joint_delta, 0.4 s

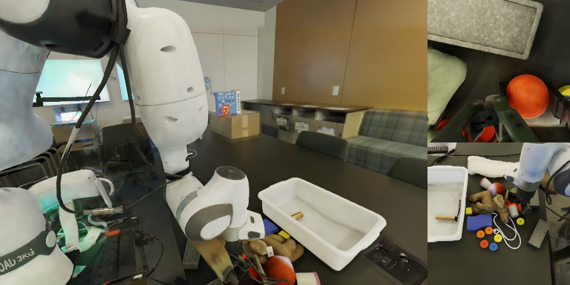R joints -31 41 13 -134 -30 173 -8, 454 -83 20, -1 8 -100, -26 96 8, 44. Camera 277 -432 553, 38 88 -30, 91 -41 -5

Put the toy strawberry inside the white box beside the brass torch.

R423382600478549414487459
